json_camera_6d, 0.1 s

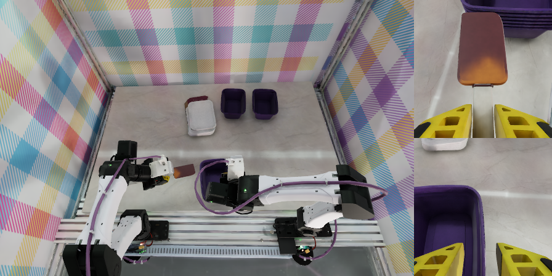R 91 137 843, -3 -25 97, 100 -8 1, 27. L -154 138 865, 62 17 77, 24 89 -39, 16. Camera 947, -4 -52 -85
{"right": {"position": [0.091, 0.137, 0.843], "rotation": [-0.078, -0.965, -0.251, 0.996, -0.083, 0.011], "gripper": 0.027}, "left": {"position": [-0.154, 0.138, 0.865], "rotation": [0.751, -0.422, -0.509, 0.238, 0.891, -0.388], "gripper": 0.016}}

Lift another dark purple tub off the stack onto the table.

{"right": {"position": [0.092, 0.154, 0.871], "rotation": [-0.070, -0.966, -0.250, 0.997, -0.077, 0.021], "gripper": 0.026}, "left": {"position": [-0.152, 0.142, 0.869], "rotation": [0.752, -0.437, -0.494, 0.227, 0.875, -0.427], "gripper": 0.000}}
